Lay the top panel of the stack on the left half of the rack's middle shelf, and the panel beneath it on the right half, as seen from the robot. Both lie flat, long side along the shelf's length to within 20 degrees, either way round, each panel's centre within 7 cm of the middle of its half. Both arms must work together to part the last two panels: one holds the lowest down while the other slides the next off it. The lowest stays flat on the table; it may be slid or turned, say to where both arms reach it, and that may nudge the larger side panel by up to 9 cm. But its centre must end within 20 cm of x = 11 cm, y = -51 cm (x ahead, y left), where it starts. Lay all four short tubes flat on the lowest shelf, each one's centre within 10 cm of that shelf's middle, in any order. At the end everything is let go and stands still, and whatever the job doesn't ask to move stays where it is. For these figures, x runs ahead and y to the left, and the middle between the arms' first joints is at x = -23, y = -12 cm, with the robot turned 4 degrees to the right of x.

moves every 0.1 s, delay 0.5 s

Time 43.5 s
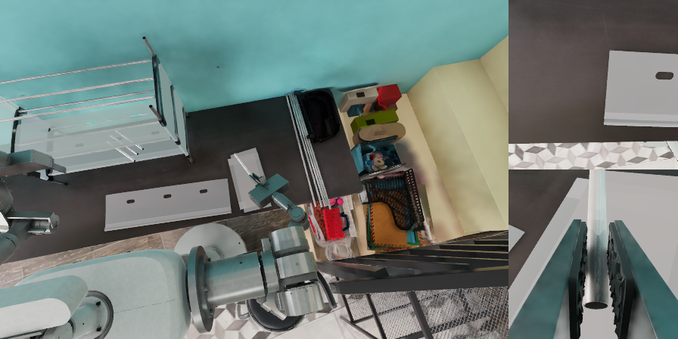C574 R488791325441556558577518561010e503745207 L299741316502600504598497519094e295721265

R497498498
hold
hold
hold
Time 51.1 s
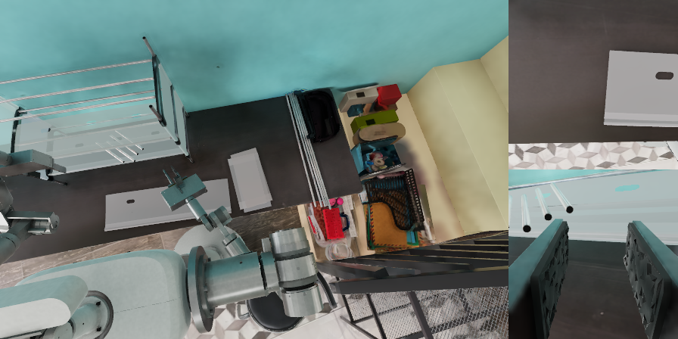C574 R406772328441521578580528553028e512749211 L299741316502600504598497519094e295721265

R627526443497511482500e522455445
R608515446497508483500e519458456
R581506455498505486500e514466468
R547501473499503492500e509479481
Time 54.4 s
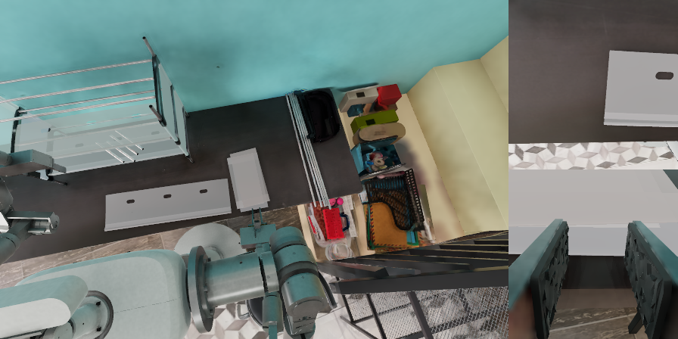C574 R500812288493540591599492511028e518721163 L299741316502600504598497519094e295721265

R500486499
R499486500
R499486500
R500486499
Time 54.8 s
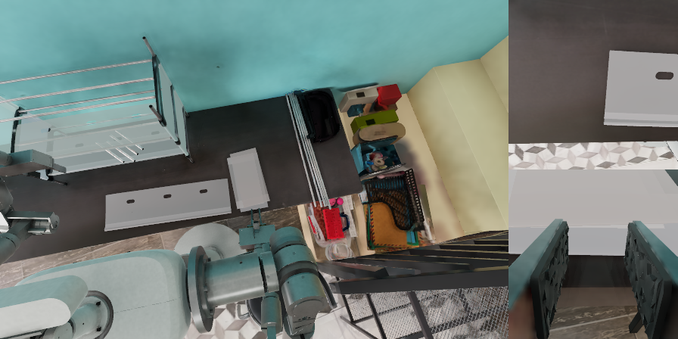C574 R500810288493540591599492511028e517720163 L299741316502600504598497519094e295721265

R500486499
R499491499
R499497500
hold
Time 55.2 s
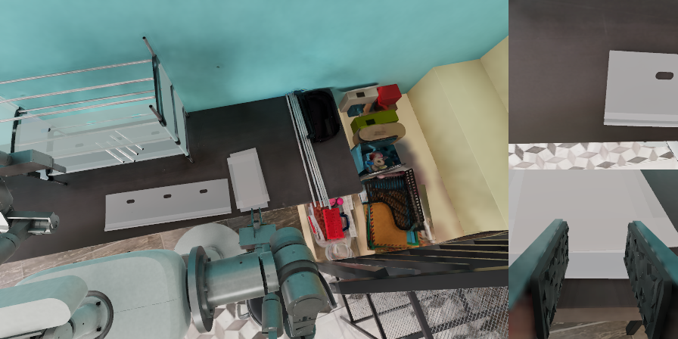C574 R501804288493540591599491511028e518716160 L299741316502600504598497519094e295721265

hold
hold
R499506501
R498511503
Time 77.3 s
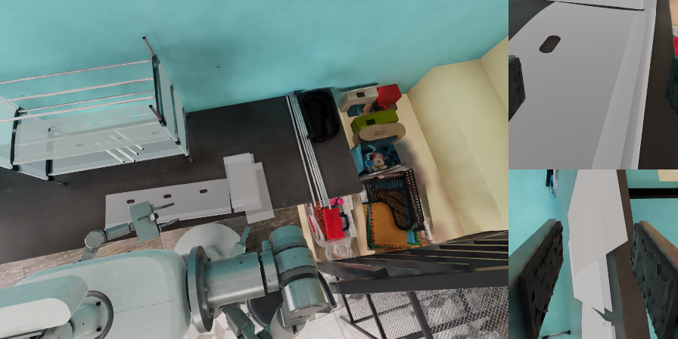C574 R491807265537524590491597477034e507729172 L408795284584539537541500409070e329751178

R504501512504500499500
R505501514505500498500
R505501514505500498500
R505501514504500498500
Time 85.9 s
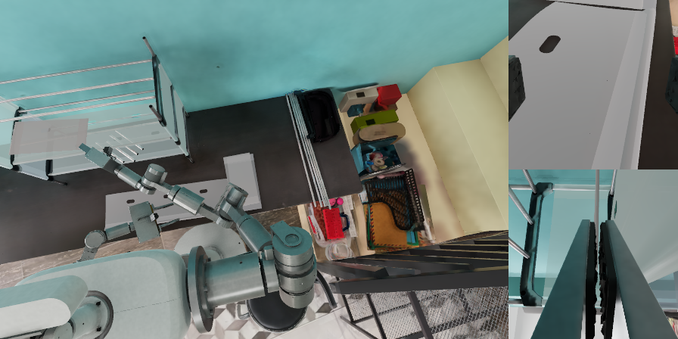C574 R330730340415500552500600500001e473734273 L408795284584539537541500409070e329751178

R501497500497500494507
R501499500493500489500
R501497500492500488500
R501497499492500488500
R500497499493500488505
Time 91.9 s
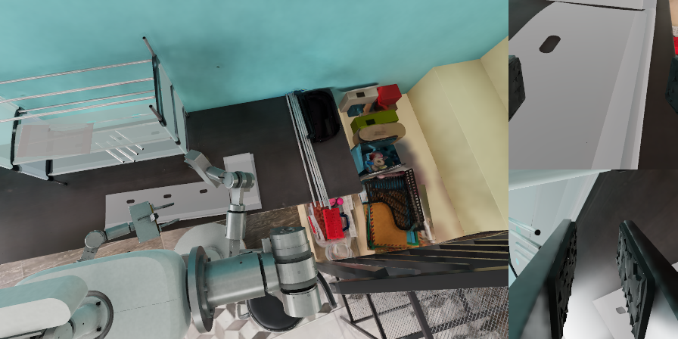C574 R427769337436564542545576452020e484745231 L408795284584539537541500409070e329751178

R552526515499499496500e495491533
R545526509499497498500e495490532
R536524503499496500500e496490530
R526521499499496502500e497490527
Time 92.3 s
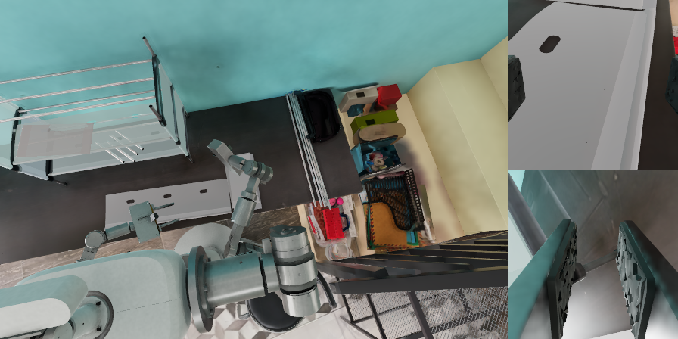C574 R453779353446570545554571455020e481743243 L408795284584539537541500409070e329751178

R517518497499496502500e497491523
R511515496500496503500e497492520
R506512495501497503500e498493516
R502508496500498503500e498495511
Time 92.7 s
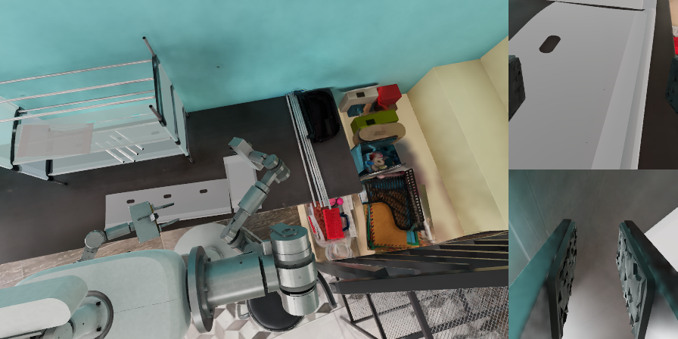C574 R475790358448574543560567457020e479739256 L408795284584539537541500409070e329751178

R500504498e500497507
Re500499503
hold
hold
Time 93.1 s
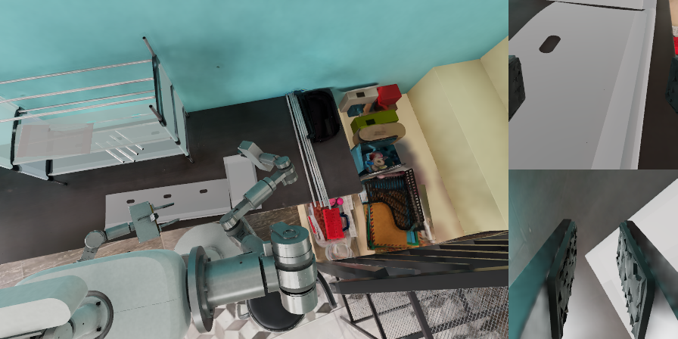C574 R482798357443572539561569461020e478736266 L408795284584539537541500409070e329751178

hold
hold
L509502501499501500500e502501505
L530508504497502499500e510503516
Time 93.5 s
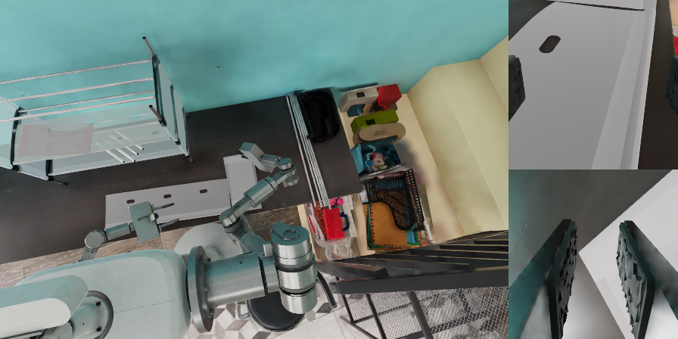C574 R482800356441571538560570461020e477734268 L408795284584539537541500409070e329751178

L557513507494503499500e521505530
L580513508492505500500e530504542
L592510506494507502500e534502551
L595505504497509504500e536498554
L589500502500509505500e537493553
L576496501503508505500e533490547
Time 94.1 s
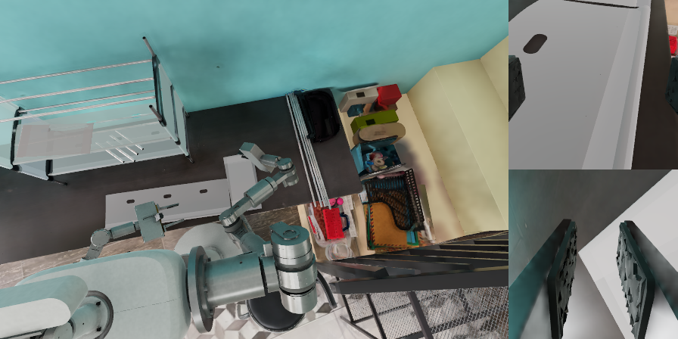C574 R482800356441571538560570461020e477734268 L416798284585540534538496408070e331752182

L557495500504507505500e525490536
L533496501503504503500e516493523
L512498502e506497509
L502499501
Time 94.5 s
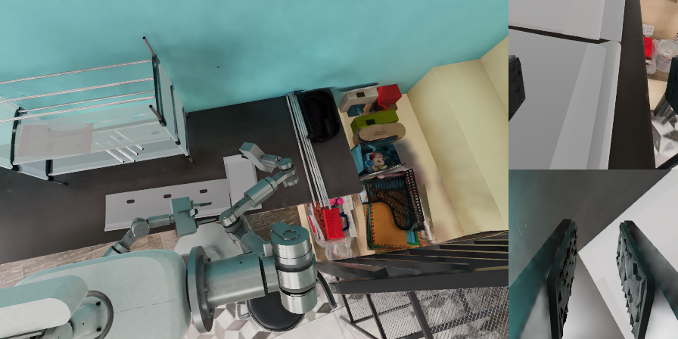C574 R482800356441571538560570461020e477734268 L454803285586546521529489405070e344752202

hold
hold
hold
R500505500500499500506 L500504499500500500460
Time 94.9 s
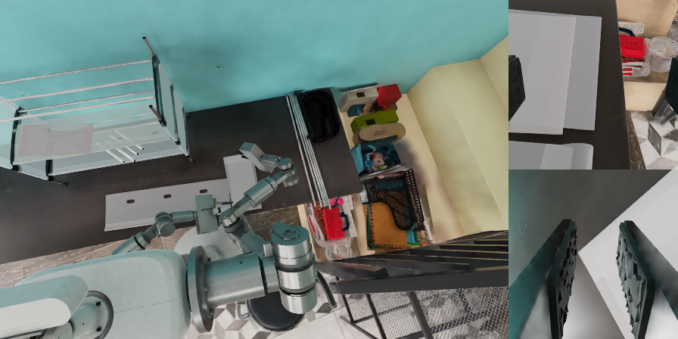C574 R482800356441571538560570461020e477734268 L475801286586549516522494403070e354749215

R500510500500500500506 L501508498500500500460
R500509500500500500507 L503511500500500500460
R500507500500500500505e512510489 L505512501500500500465
R501506500e514512486 L505513501500500500478
R501507498 L505511502e500498512
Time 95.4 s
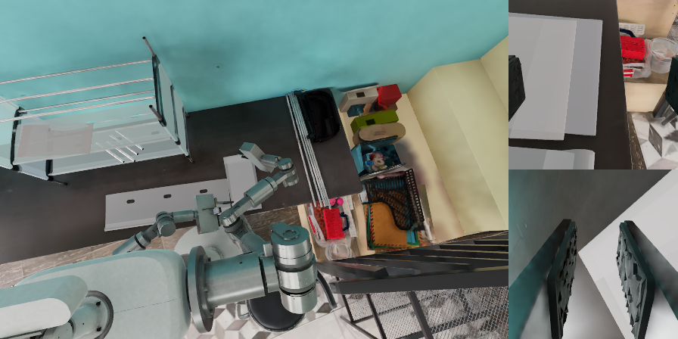C574 R481800356441571538560570462022e478735268 L475801286586549516522494403062e355749215

R500508500500500500506 L503510501e498498511
R500511500500500500506 L501509501
R500511500e512509490 L500511500
R500509500e514510489 L500513501
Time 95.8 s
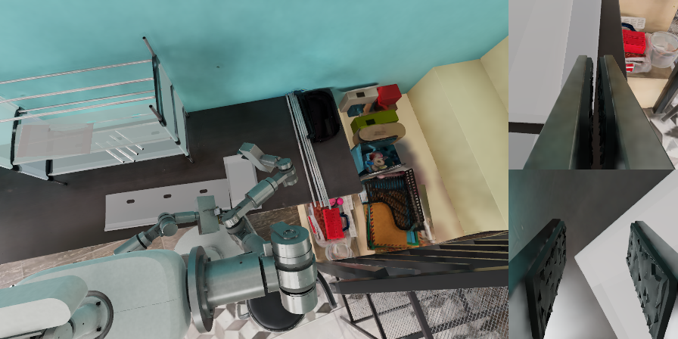C574 R481803357441571538560570462030e480736267 L476808285585550516521494402000e354748217

R501507499 L500510501
R501507500 L499505500
R500509500 L499502499
R507506501e516507495
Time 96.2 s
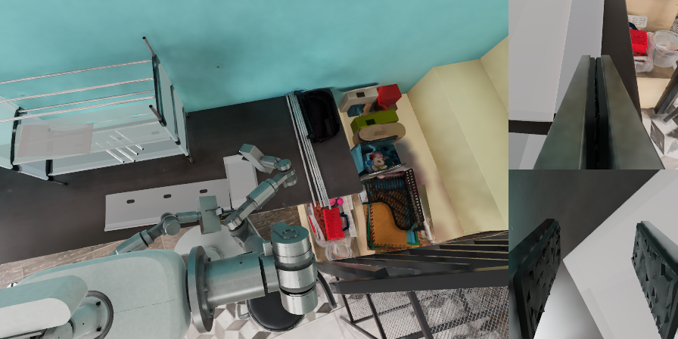C574 R481806357441571538560571462036e482738265 L477811286585550516522494403000e354748221

R513502502500498500500e522509497
R500500500500500500500 L500500500
R500500500500500500500
R497503498
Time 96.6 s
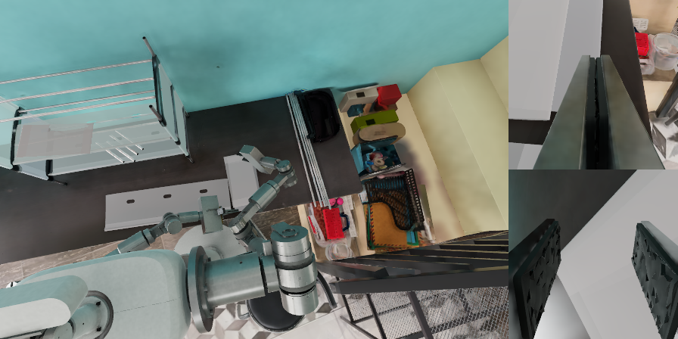C574 R481809357440571538560571462036e486741262 L478812286586548517522494403000e355747223

R503501501
hold
Re496497503
Re495497503
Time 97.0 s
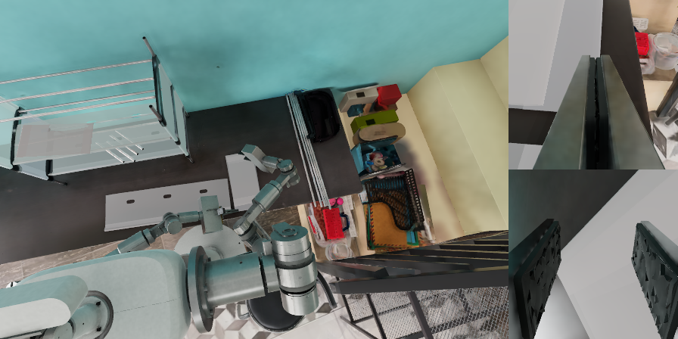C574 R482809357440570538560571463036e490742261 L478812286586549516522495403000e355747223

hold
hold
hold
R506501500 L499502500
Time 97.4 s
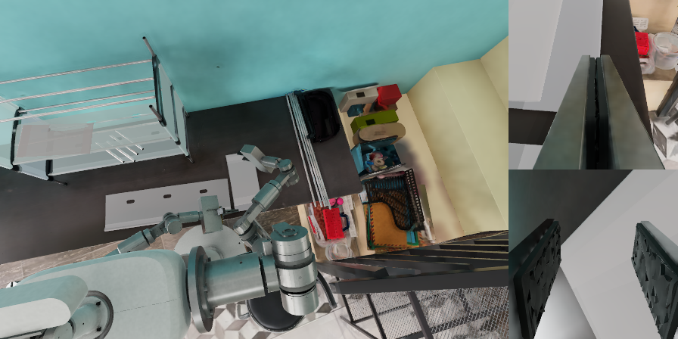C574 R482809357439570537560571463036e490742262 L478812286586549516522495403000e355747223

R512502500500498500500
R514502501 L499502499
R513502501500499499500 L498502499
R511502500e515505499 L498502500
R511502500500499499500e517505498 L499502500
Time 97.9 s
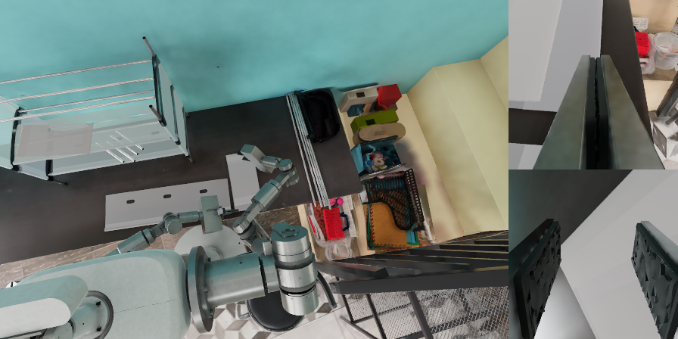C574 R482809358439570537560571463036e490742263 L478812286586549516522495403000e355747223

R511503500 L499502499
R509502500500499499500
R508502500
R509501500500499500500
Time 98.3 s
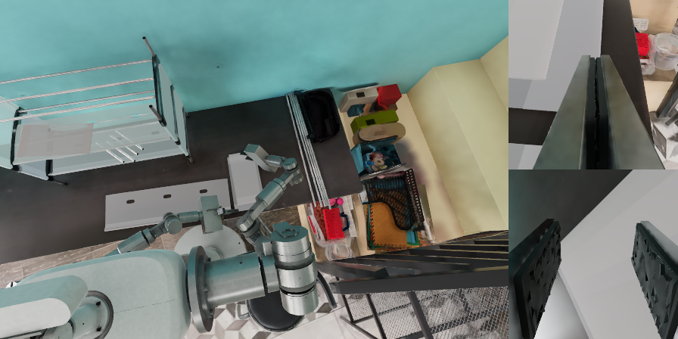C574 R486809358438570536560572465036e494743264 L478812286586548517522494403000e355747223

R508501500
R508502501500499499500
R507502501
R507501500
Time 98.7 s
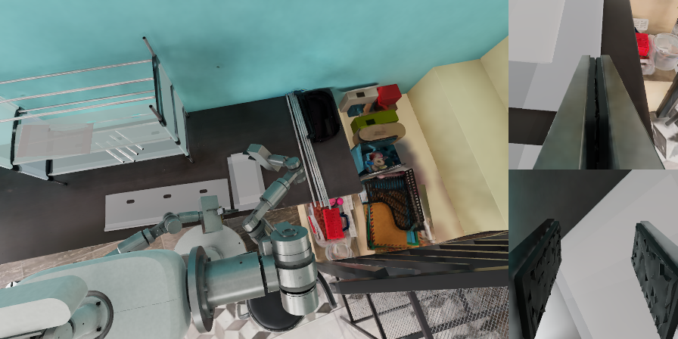C574 R489809358438570536561572466036e498744264 L478812286586548517522494403000e355747223

R506502500
R505502500e508502500
R505501500500499499500e508502500
R506502500
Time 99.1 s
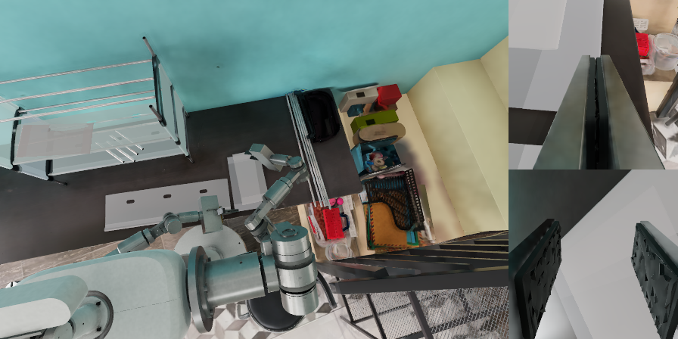C574 R491809359437570535561572467035e501744265 L478812286586548517522494403000e355747223

R504502500
R504501500
R504502500
R504502500
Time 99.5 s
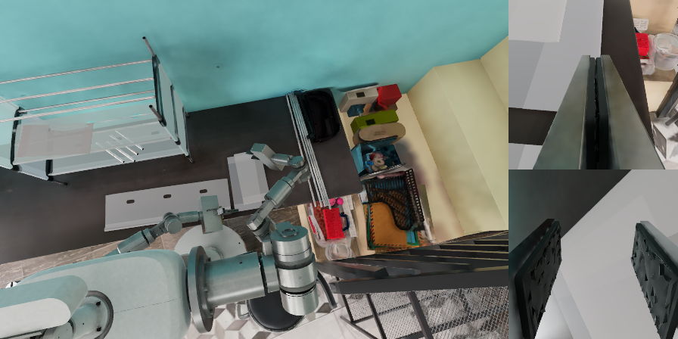C574 R493809359437570535561572467036e503745265 L478812286586548517522494403000e355747223

R505502500
R505502500500499500500
R505501500
R505501500
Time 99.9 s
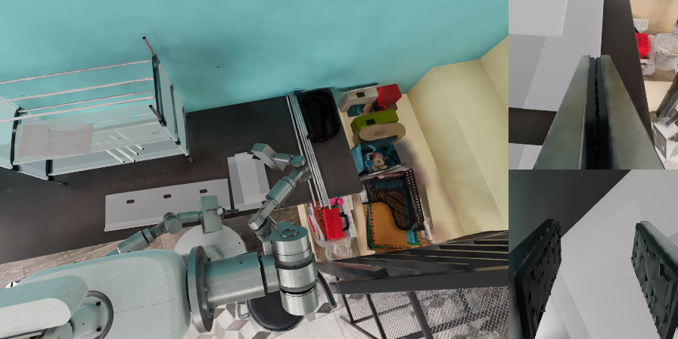C574 R494809359437570534562571467036e504745266 L478812286586548517522494403000e355747223

R505502500
R504502500
R503502499
R502502500
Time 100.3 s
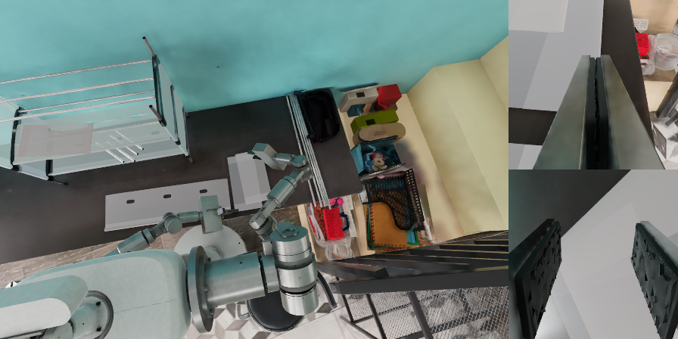C574 R495809359437570534561572467035e505745266 L478812286586548517522494403000e355747223

R502502500
R502501500
R502501499
R502502499
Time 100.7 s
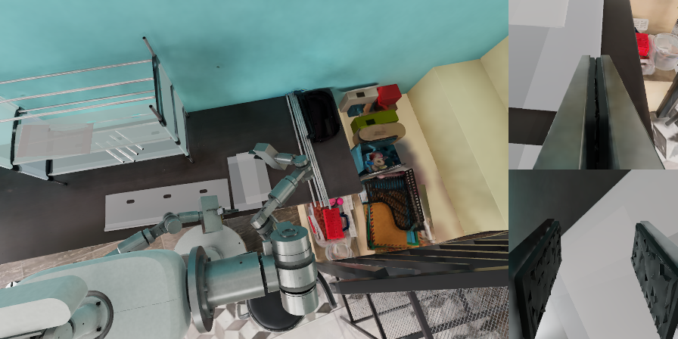C574 R496809359437570534561572467035e506745267 L478812286586548517522494403000e355747223

R502502500
R501502500
hold
R502502499
R502501500
hold
R501502499
R501502499
hold
R506502496
R511502492
R512501490
R512502489
R512502488500499499500 L499502500
R512502489
R512502489
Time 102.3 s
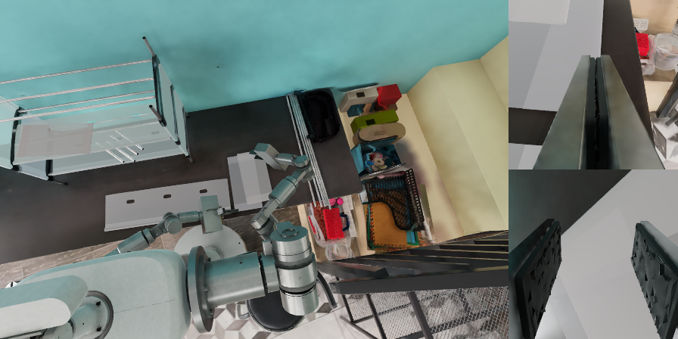C574 R499809358437570534562572468035e507745266 L478812286586548517522494403000e355747223

R509502491 L499501499
R509502491
R511502490 L499502500
R512502489 L499502500
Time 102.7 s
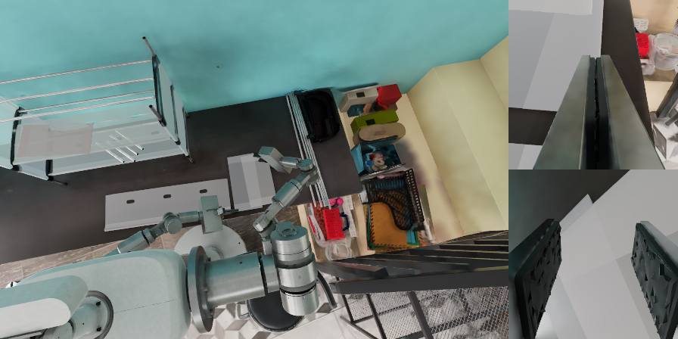C574 R503809355437570534562572468036e509746264 L478812286586548517522494403000e355747223

R512502489 L499502500
R512502489 L499502500
R512502489 L499501499
R512502489 L499501499
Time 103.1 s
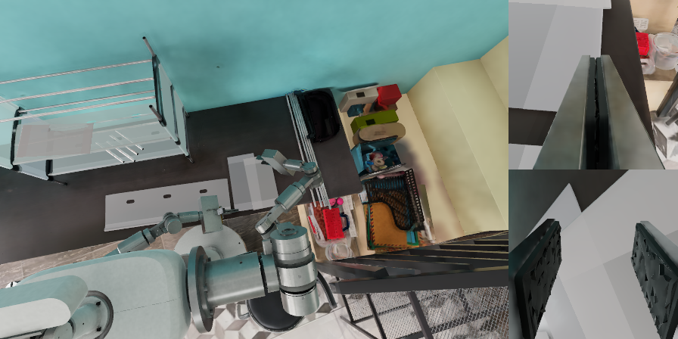C574 R506809351437570534562572469035e511747262 L478812286586548517522495403000e355747223

R510502491 L499502500
R510502491 L499502500
R511502490499499500500
R512502489 L499501499
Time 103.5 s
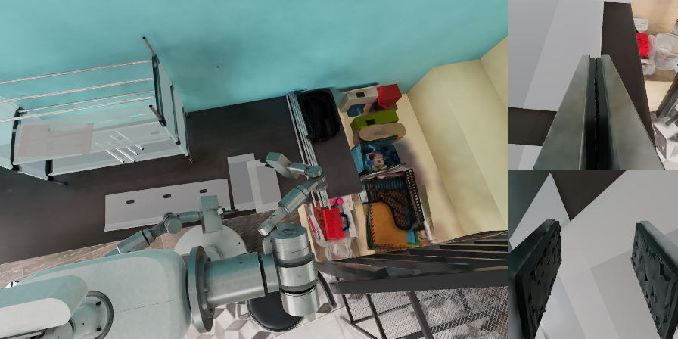C574 R511809347437570534562572469035e513748259 L478812287586548517522494403000e355747223

R512502489
R512502488 L499502500
R512502488 L499502500
R512502489
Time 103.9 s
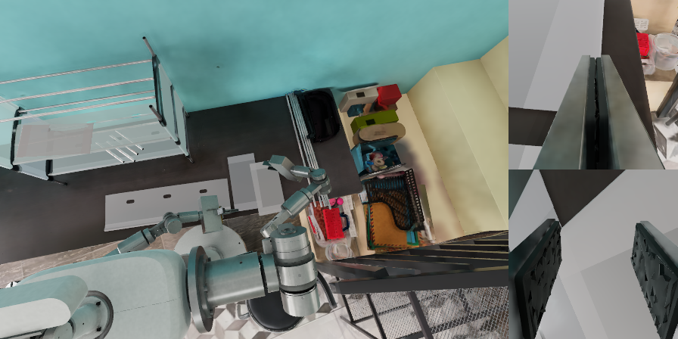C574 R515809344437570534562572469035e516748257 L478812287586548517522494403000e355747223

R510502491 L499502499
R510502491 L499501499
R511502490
R512502489
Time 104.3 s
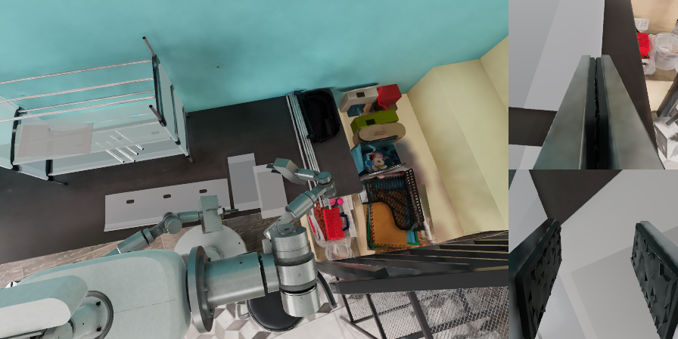C574 R519810340436570533562572469035e519749256 L478812287586548517522495403000e355747223

R512502489
R512502489
R512502489500499499500
R512502489
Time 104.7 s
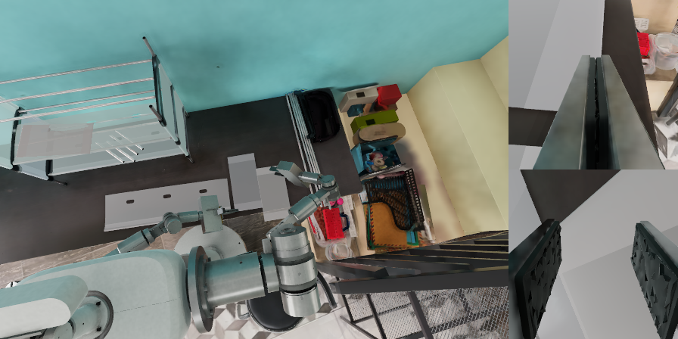C574 R524810336436570533562572469035e522749253 L478812287586549517522495403000e355747223

R510502491
R505502495 L499502500
R502502498 L499502500
R501497499 L499495499
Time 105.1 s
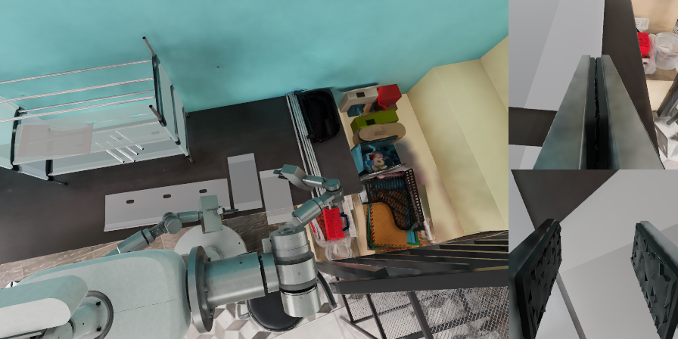C574 R529810332436570533563571469035e524750251 L478812287586549517522495403000e355747223

R501493499 L499489499
R501490499 L500487499
R499492499 L500491500
R499491500 L500493499500500500540
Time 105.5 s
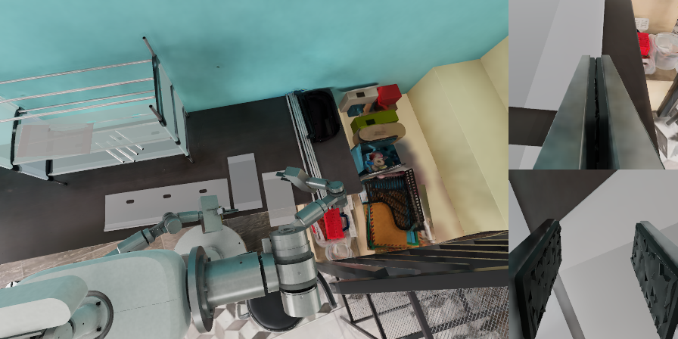C574 R531810330436570533563571469035e526750250 L478812287586548517522495403000e355747223

R500488500 L500491500500500500540
R500486500 L500489500500500500540
R499485500 L500489500500500500532
R499485501 L500489500500500500520
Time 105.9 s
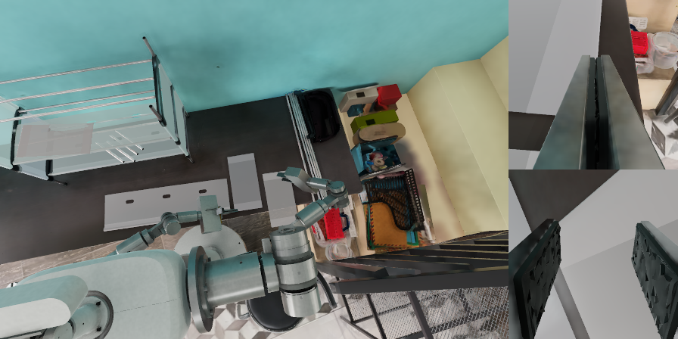C574 R532808329438571532564570468036e526750250 L477809286585549516522495403000e355748221

R500491501 L500493500500500500505
R499497500
hold
hold
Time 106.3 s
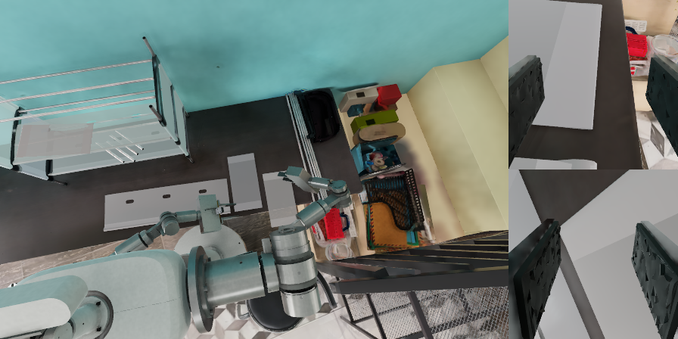C574 R533804328438571532564570468036e526750250 L477805286585549516522494403058e355748219

hold
L494500500e498501495
L479498502498497498500e493505484
L457496505496494495500e487508469
